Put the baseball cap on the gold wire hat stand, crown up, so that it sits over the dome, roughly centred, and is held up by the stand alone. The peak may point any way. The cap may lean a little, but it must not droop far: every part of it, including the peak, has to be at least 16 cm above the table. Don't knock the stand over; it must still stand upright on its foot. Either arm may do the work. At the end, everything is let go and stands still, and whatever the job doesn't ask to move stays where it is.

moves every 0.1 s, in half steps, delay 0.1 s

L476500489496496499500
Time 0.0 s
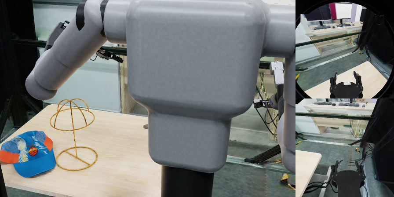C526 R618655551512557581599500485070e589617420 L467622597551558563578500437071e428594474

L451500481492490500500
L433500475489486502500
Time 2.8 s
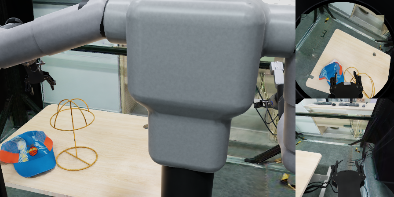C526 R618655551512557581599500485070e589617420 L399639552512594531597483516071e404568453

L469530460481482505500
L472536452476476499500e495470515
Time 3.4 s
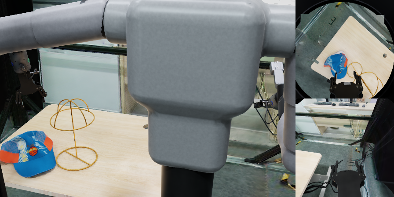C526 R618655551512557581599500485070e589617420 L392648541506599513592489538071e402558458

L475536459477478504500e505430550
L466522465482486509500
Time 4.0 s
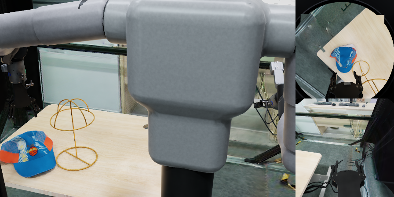C526 R618655551512557581599500485070e589617420 L387657531503600495583501556071e404559464

L499510494496494499500
L499510494494494499500
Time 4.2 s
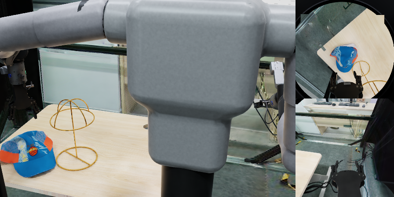C526 R618655551512557581599500485070e589617420 L387658530503600492581502559071e405562464

L499512494494492499500
L501514494494492499500
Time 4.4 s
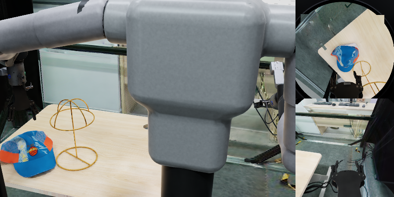C526 R618655551512557581599500485070e589617420 L387659529503599490580503560071e405563465

L500512492494494501500
L503506496
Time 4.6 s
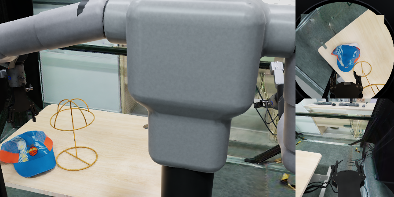C526 R618655551512557581599500485070e589617420 L387660528503599488578505562071e406565466

L502502500
hold
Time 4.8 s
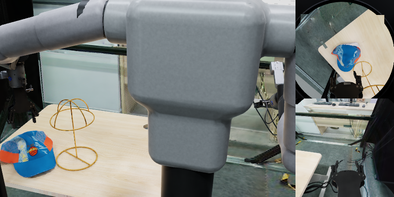C526 R618655551512557581599500485070e589617420 L387661528503599487578505563071e406566466

hold
hold
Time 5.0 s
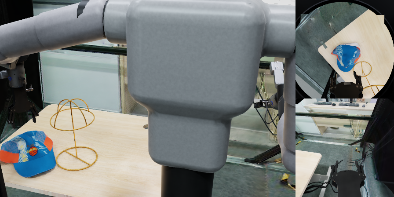C526 R618655551512557581599500485070e589617420 L387660528503599487578505563071e406566466

hold
L500526498
L501550496504502503500
L509562496
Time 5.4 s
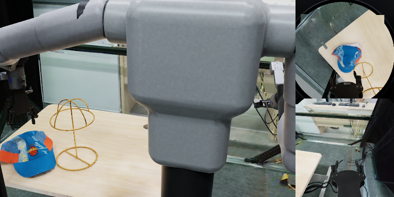C526 R618655551512557581599500485070e589617420 L386664528502599488578506563071e407568466

L505558493504502501500
L507546497
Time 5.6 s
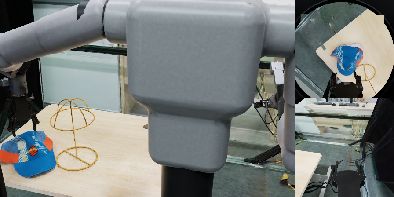C526 R618655551512557581599500485070e589617420 L387670527501599489578506562071e408572466

L503534494
L502524498
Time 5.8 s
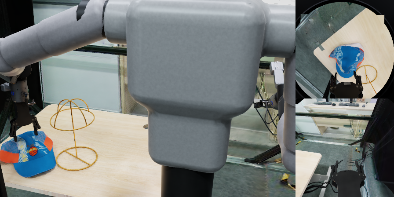C526 R618655551512557581599500485070e589617420 L387674527501600490579505562071e409574466

L502518498
L502510500500498500492
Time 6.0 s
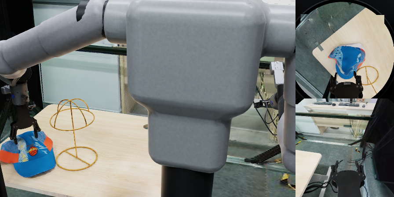C526 R618655551512557581599500485070e589617420 L387676526501600490578505562071e410576466

L502502500500500500492e499492506
L502500502500500500484e497490506
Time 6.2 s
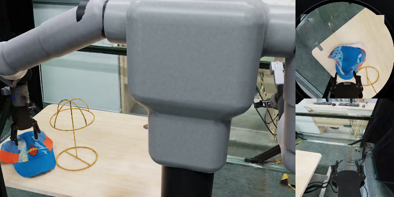C526 R618655551512557581599500485070e589617420 L387677526501599490578505562066e410576466

L498498502500500500484
L500498502500500500484
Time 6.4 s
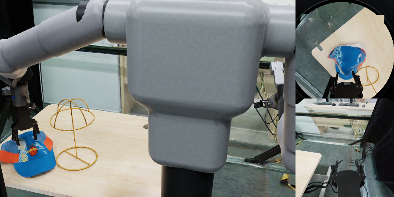C526 R618655551512557581599500485070e589617420 L387677526501599490578505562056e410575467

L498498502500500500484
L500500502500500500484
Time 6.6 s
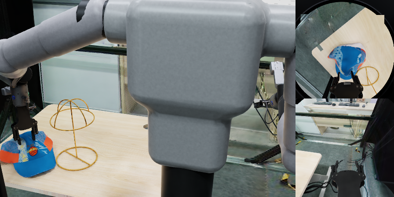C526 R618655551512557581599500485070e589617420 L387677526501599490578505562042e410575467

L500500500500500500484
L500500498500500500484
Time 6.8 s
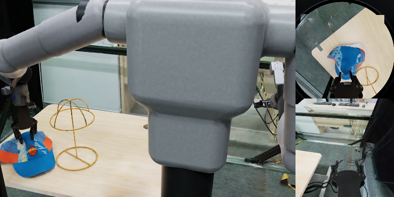C526 R618655551512557581599500485070e589617420 L387677527501599490578505562033e410575467

L500502498500500500484
L500502498500500500484
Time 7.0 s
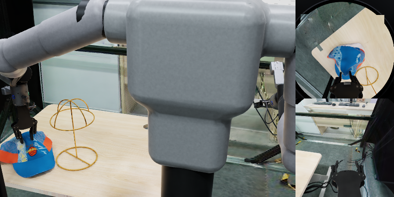C526 R618655551512557581599500485070e589617420 L387677527502600490578505562032e410575467

L500502498500500500492
L500502500500500500492
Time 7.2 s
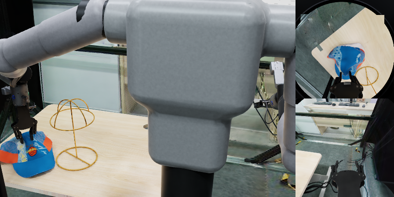C526 R618655551512557581599500485070e589617420 L387677527502600490578505562029e410575467

L500498500500500500484
L500494500500500500484
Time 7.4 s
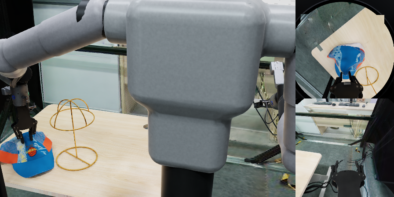C526 R618655551512557581599500485070e589617420 L387677527502599490578505562025e410575467

L500492500500500500485
L498490502500500500492
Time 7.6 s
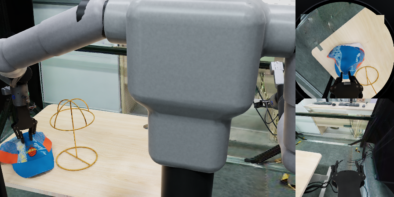C526 R618655551512557581599500485070e589617420 L387677526502599490578505562024e410574467

L498490502500500500492
L499488504500500500492
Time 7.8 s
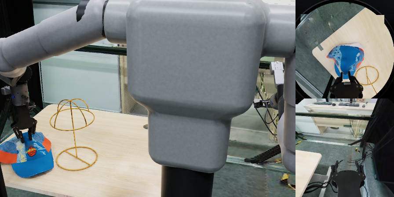C526 R618655551512557581599500485070e589617420 L387676526501599489578506562023e410574467

L501488504
L501486506
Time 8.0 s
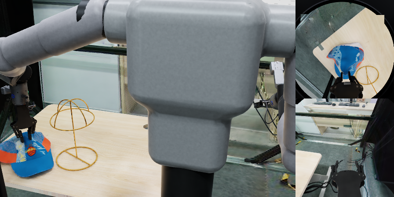C526 R618655551512557581599500485070e589617420 L387676526501599489578506562023e409574466

L501484506e492480500
L499484504e490478500
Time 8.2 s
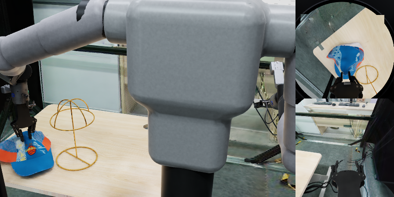C526 R618655551512557581599500485070e589617420 L387674526502599489578505562023e409572466

L495474503
L495466503
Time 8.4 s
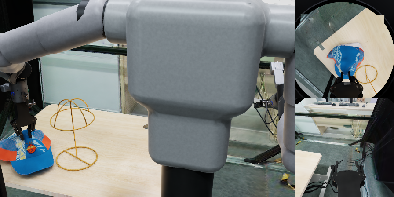C526 R618655551512557581599500485070e589617420 L387673526502599489578505562023e408570466

L489446504
L485432503
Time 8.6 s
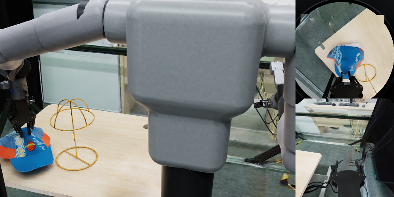C526 R618655551512557581599500485070e589617420 L387670526502599489578505562023e407567466

L485452503
L491482502
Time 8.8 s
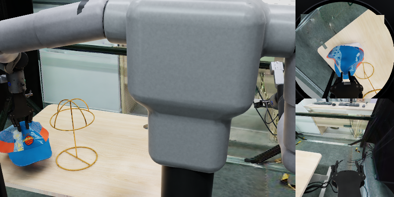C526 R618655551512557581599500485070e589617420 L385664526502599489578505562023e405563465

L502498502
L504498503
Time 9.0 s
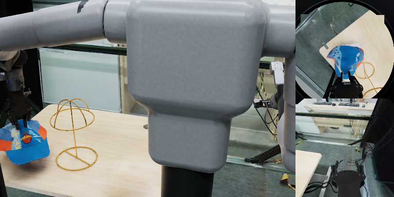C526 R618655551512557581599500485070e589617420 L385663526501599489578506562023e405562465

L503496505
L501496504
L501496504
L502498502
hold
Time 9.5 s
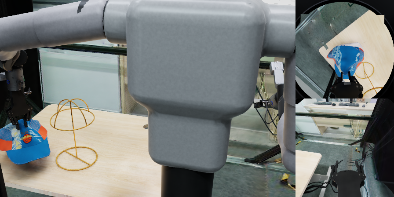C526 R618655551512557581599500485070e589617420 L385662526501599489578506562023e405562465

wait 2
L496468501502504498490
L490436500503510496490
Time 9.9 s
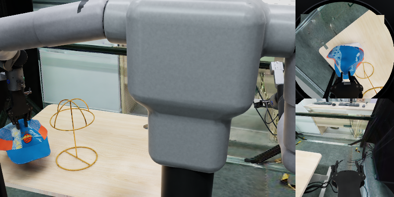C526 R618655551512557581599500485070e589617420 L386661527502599490578504562023e405560465

L476404496502518498490
L477392492503522496490
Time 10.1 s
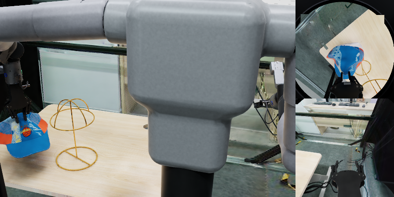C526 R618655551512557581599500485070e589617420 L385654528505600492581501559023e404551465

L477388483500528498490
L480390478501532496490
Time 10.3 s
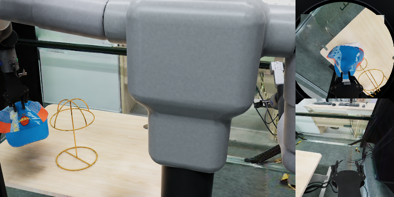C526 R618655551512557581599500485070e589617420 L384642528507600494586497551023e404537467

L497400483505534493490
L510410492507532493490e517426477
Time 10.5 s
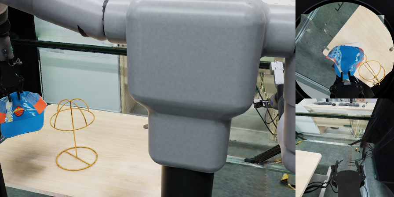C526 R618655551512557581599500485070e589617420 L383632526508599494592495539023e406527466

L532424494507534493490e522428480
L536434491507536495490
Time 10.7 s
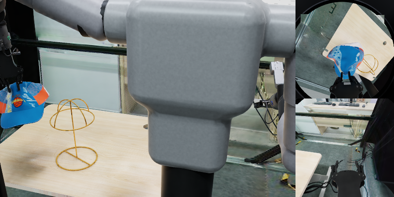C526 R618655551512557581599500485070e589617420 L386621525511599496597490524023e408518463

L553452490505532495490
L561464491505530497490
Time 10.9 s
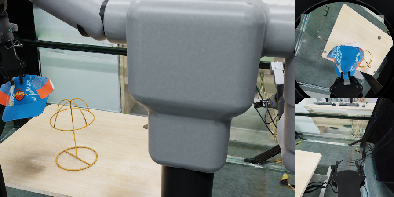C526 R618655551512557581599500485070e589617420 L391616524512599497599488512023e410513461

L550476493504524499490
L552482494504518501490
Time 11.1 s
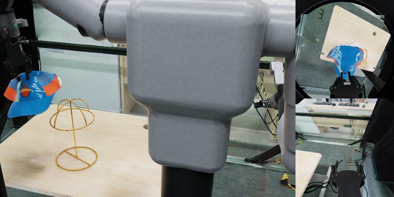C526 R618655551512557581599500485070e589617420 L396614524513599497599487505022e411510459

L563488491502520500490
L573488491502522498490
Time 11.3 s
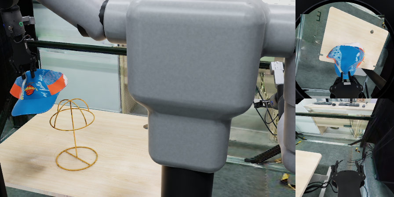C526 R618655551512557581599500485070e589617420 L401612523512599498599488498022e412507457

L543492498502514500490
L541494498502510500490
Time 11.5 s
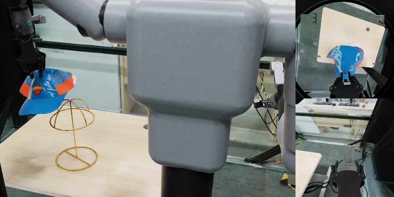C526 R618655551512557581599500485070e589617420 L408611523513599497599487491022e413506456

L545496496502510500490e491508482
L549496497502510500490e491510484
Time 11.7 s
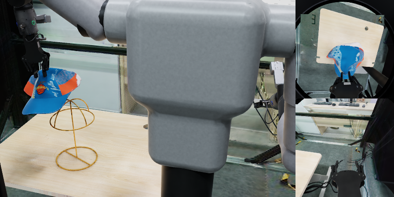C526 R618655551512557581599500485070e589617420 L413611522512599497598488487022e412506454

L543498500502508500490
L529500499500506500490
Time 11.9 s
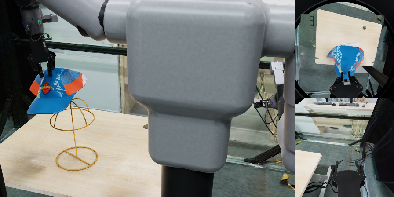C526 R618655551512557581599500485070e589617420 L417611522511599498598488484022e412506453

L521500498
L518500499500504500490
